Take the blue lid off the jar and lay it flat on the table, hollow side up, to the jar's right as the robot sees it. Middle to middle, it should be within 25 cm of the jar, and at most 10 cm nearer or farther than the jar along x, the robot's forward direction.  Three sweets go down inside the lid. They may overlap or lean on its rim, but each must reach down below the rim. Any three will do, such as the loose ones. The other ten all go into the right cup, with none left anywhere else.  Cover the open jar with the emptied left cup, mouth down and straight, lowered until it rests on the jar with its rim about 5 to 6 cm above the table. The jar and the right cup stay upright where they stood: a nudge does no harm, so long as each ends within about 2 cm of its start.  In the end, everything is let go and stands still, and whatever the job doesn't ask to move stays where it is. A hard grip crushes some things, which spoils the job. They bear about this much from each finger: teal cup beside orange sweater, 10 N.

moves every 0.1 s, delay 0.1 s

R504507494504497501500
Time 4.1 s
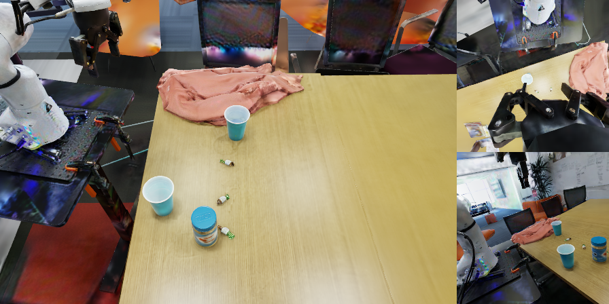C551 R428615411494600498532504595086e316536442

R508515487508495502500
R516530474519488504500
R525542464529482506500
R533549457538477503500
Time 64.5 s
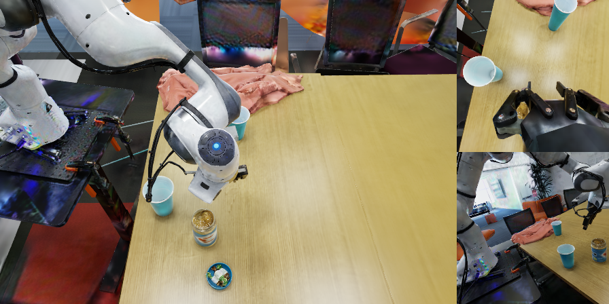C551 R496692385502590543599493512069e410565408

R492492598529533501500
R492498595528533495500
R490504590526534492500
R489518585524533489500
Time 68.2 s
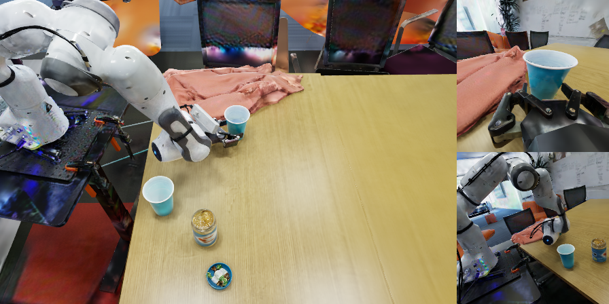C551 R511722466576528558561499421086e422595405

R507509504499500504500
R504508503499500504500
R502507502499500504500
R501507502499500504500
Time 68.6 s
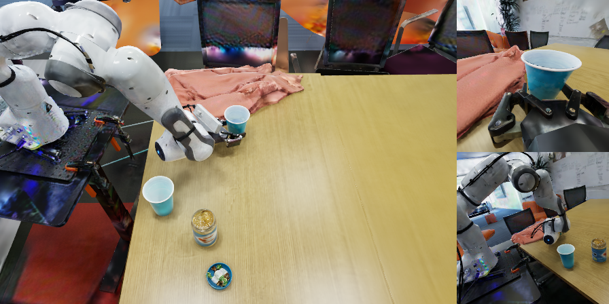C551 R513722467576528558561498421086e423597405

R501506503499500504500
R500506503499500504500
R501505503500500504500
R501503502
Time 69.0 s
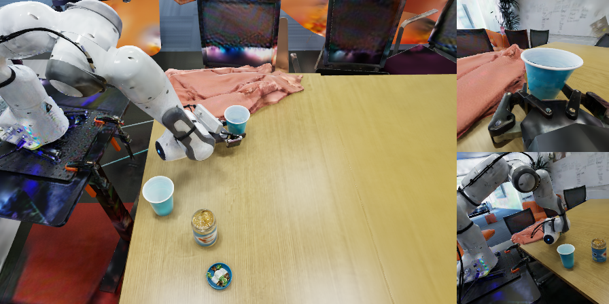C551 R513723467576530558561499421086e423597406

hold
hold
R499501498
R499501498
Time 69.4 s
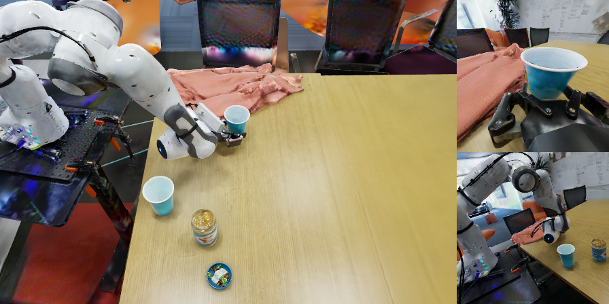C551 R514724468575531558561500421086e424597407

R499500498
hold
hold
hold
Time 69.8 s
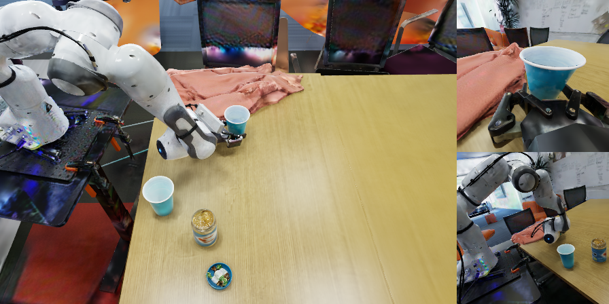C551 R514724467575531558561500421086e424597407

hold
R499499501500500499486
R499499501500500499486
R499499501500500499489
hold
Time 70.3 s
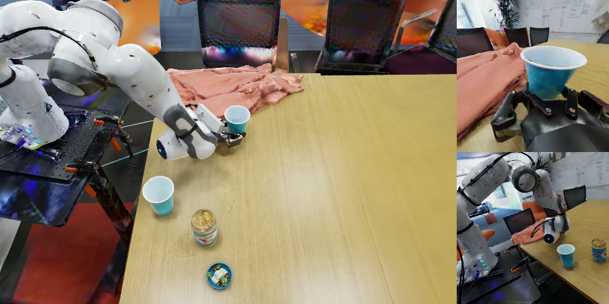C551 R514724467575531558561500421074e424597407

hold
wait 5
R499486499
R500473498
R496450488
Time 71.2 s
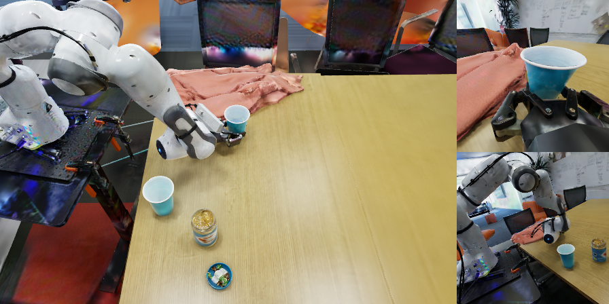C551 R513724468575531558561500421073e423596407

R492429478
R485417463
R478414452
R471416447
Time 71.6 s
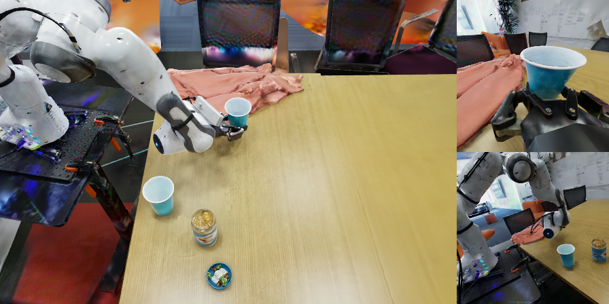C551 R514709462577529557560498420073e419584405

R467419448499498503500
R464427446495497499500e447425502
R462435444490496495500
R459453437485496490500
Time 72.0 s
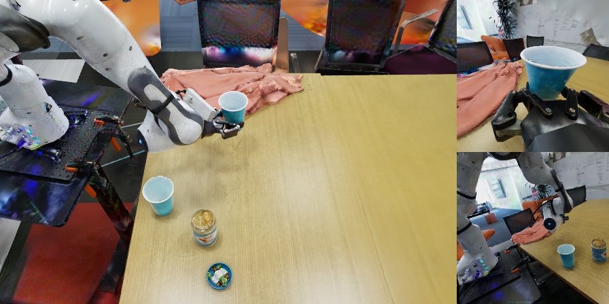C551 R509688445578529556560494420073e407565401

R457470430482496486500
R457484424480495483500
R458492422479495482500
R460496422479495482500
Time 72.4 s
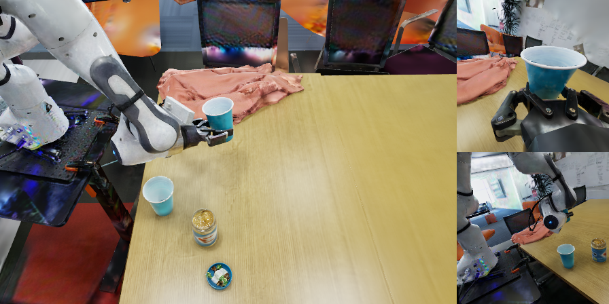C551 R499679423580528553559472425073e396555400

R463496424478495481500
R465496425478495481500
R466498426478495481500
R469506425478495481500
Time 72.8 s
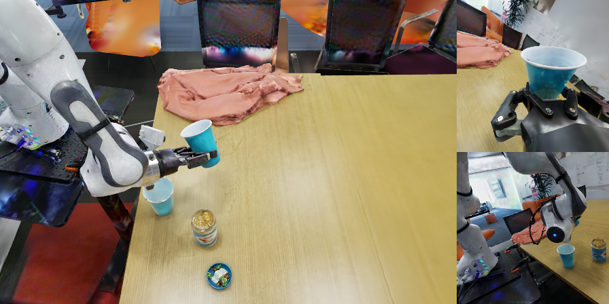C551 R488679399584523549553445435073e390555392

R472515424478494481500
R475523428478494481500
R477529431478494481500e498544458
R484528447483495484500
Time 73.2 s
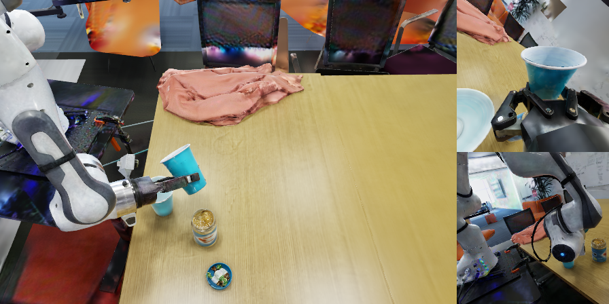C551 R478680376587519546542423453073e386560384

R489525462486495487500
R496518480492495492500
R500511490495495496500
R501505495498496498500
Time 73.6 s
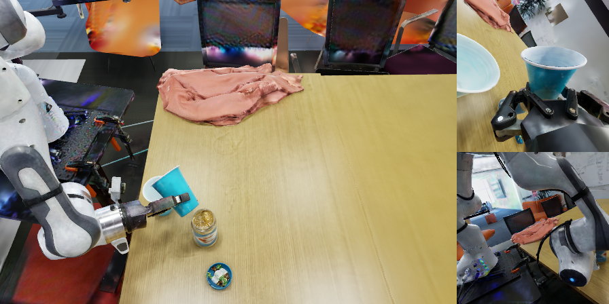C551 R474686365588515546533413464073e386568377

R501502497498497499500
R500502498499497499500
R499502498499497499500
R499502498
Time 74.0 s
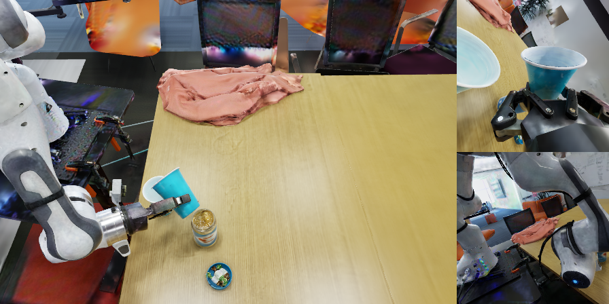C551 R475687365587514547533412466073e386570376

R500502498
R500501498
hold
hold
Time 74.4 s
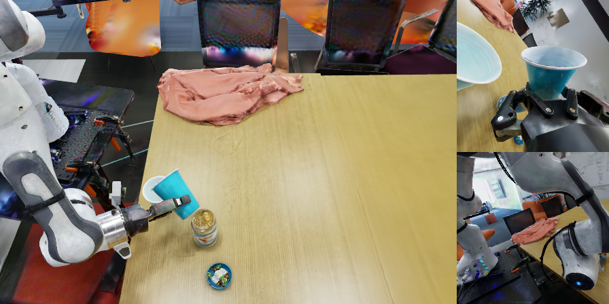C551 R474688364586514548533412467073e386571375

hold
hold
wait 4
R498500501493500494500
R497501501486500487500
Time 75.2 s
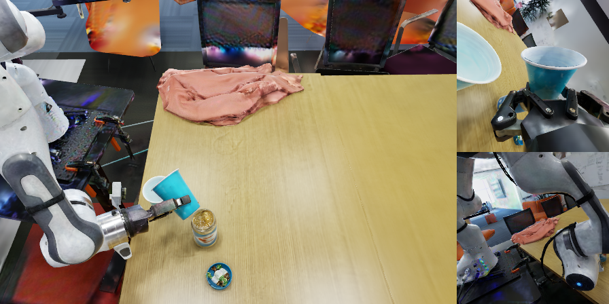C551 R475687364587514548532411467073e385571375

R496501502481500481500
R495502502480501479500
R495502502481502479500
R497500502482502480500
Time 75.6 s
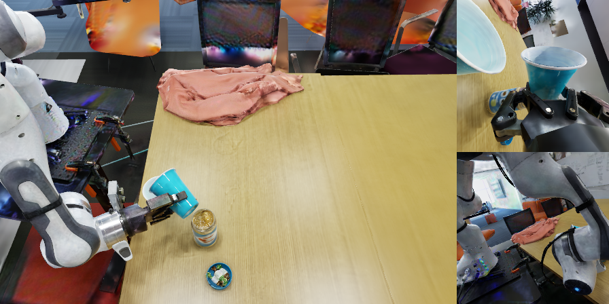C551 R473687365587507548517403484073e385573373

R498497501485503483500
R499496501486503485500
R500495500489502488500
R501496500492502491500
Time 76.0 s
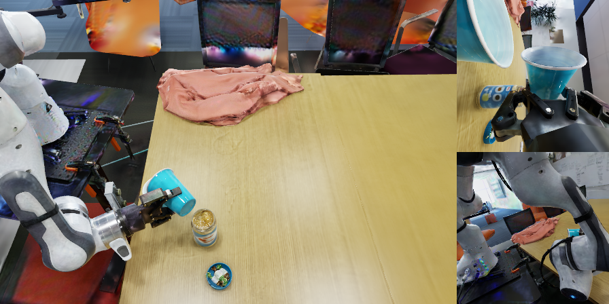C551 R471686366588500547500400500073e383576371

R501496500494502493500
R500497500495502494500
R500497501495502495500
R499498501496502495500
